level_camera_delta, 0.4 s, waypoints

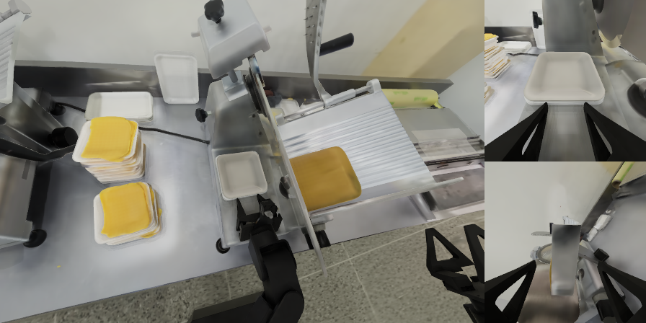R 430 270 38, -19 1 98, 47 88 8, 99. L 103 469 139, -24 37 90, 97 0 26, 57. Camera 580, 16 86 48, 98 -18 0

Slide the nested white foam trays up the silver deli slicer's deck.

R496501500500499502500 L497499508500502500501
